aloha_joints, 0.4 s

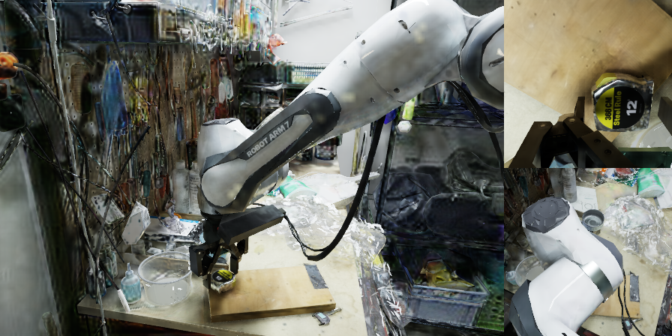R joints 7 27 -2 -105 1 133 14, 642 64 40, 0 0 -100, 16 99 0, 72. Camera 209 528 506, 57 -75 -32, -79 -61 2
[0.122, 0.466, -0.028, -1.828, 0.011, 2.319, 0.236, 0.80]

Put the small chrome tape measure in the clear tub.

[0.121, 0.461, -0.028, -1.853, 0.012, 2.343, 0.235, 0.80]
